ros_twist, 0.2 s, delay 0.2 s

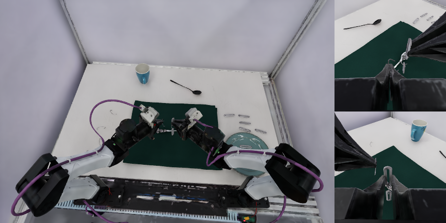R 273 -8 179, 69 73 -3, 73 -69 0, 12. L 278 54 172, 70 -69 -16, -71 -71 -1, 1. Camera -162 28 930, 55 0 -84, 1 -100 1

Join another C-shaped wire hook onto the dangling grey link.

right_twist: {linear: {x: 0.001, y: 0.002, z: -0.001}, angular: {x: 0.00, y: 0.00, z: 0.00}}
right_gripper: {position: 0.005}
left_twist: {linear: {x: 0.010, y: -0.026, z: 0.011}, angular: {x: -0.05, y: -0.01, z: 0.03}}
left_gripper: {position: 0.000}
